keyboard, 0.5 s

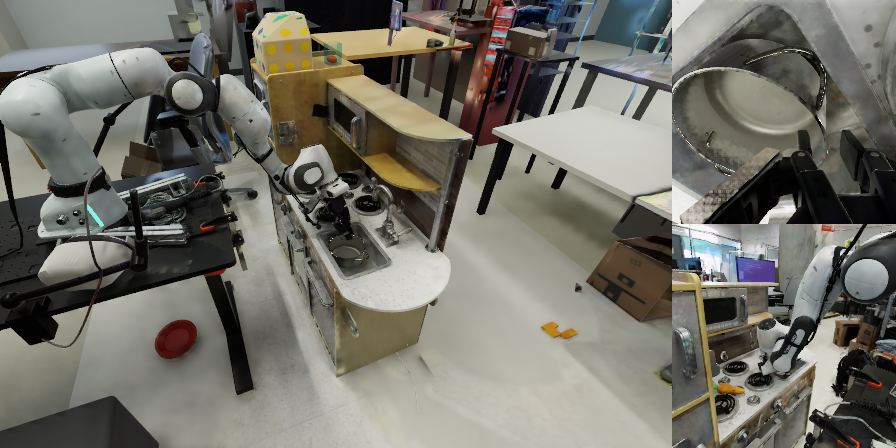R 44 793 917, 37 88 -29, 22 22 95, 30. Camera 786, 0 63 78, 100 1 0

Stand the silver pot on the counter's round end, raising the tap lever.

> x1
